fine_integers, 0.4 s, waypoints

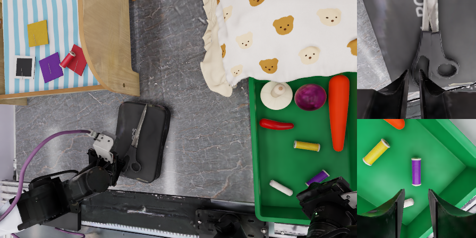R 136 -512 94, 36 -37 -85, -73 -69 -1, 37. L 165 22 66, 39 -13 -91, -32 -95 0, 14. Camera 301 -349 675, -1 29 -96, 1 -96 -29
13582,-51185,9440,26060,-11280,7368,3678,16503,2195,6620,29727,-4818,6326,1423

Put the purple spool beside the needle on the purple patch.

13784,-51383,4840,26022,-11276,7410,3746,16498,2695,8620,29793,-4774,6232,1359
